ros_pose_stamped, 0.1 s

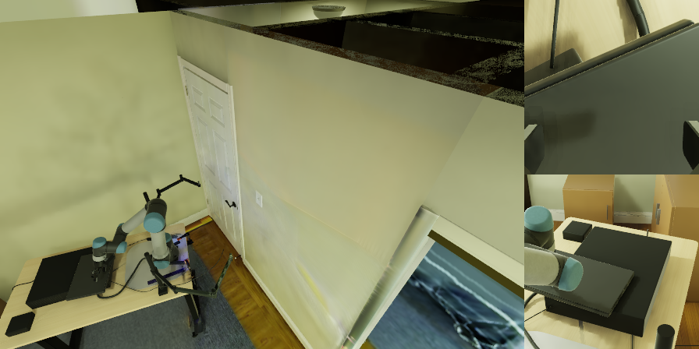R 425 151 66, 29 22 -93, 29 91 30, 85. Camera -422 1311 1686, -20 -75 -63, -97 26 0
pose: {position: {x: 0.4249, y: 0.1515, z: 0.0665}, orientation: {x: 0.166, y: 0.969, z: 0.135, w: 0.125}}
gripper: {position: 0.0848}

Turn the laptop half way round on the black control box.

pose: {position: {x: 0.3819, y: 0.2293, z: 0.0904}, orientation: {x: 0.009, y: 0.956, z: 0.168, w: 0.240}}
gripper: {position: 0.0850}
